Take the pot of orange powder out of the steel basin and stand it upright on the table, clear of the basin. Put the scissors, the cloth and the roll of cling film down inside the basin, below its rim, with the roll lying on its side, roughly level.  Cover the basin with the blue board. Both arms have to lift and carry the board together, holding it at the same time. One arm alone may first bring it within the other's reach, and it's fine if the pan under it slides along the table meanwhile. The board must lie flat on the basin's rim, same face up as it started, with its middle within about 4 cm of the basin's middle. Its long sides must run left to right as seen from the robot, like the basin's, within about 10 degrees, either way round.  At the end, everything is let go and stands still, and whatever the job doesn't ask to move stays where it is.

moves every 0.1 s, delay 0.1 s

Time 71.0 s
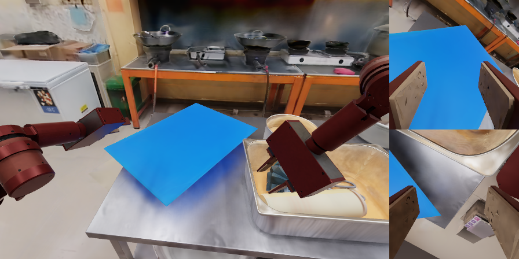C535 R547591327463590523528535410050e637518278 L447577371530544585581442501041e381597284 E500534

R495478504512487519500 L500514502503495475500
R495478504512488519500 L488522499503494475500
R495478504511488519500 L481529496503493475500
R496478504511487519500 L473536494502492476500
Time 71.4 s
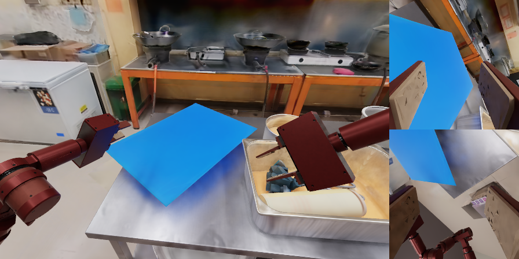C535 R543580329430567527532562429050e654533273 L443585372536524590548412504041e383618268 E500534

R495478504511487519500 L468538493502493476500
R495479504511488520500 L468543493503493477500
R494480504511488520500 L469546494503492477500e527534439
R494482505512489519500 L477547497501494482500e528523454
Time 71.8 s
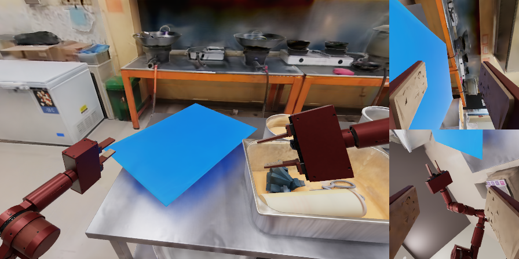C535 R540570330409537520523583450050e660553271 L430601370531505595512401502040e388634245 E500534

R493483506512490519500 L486546500500496488500
R490486508513492519495 L494544504500498494500
R488489509515494519495 L500544507
R486496512516501518500 L501534507
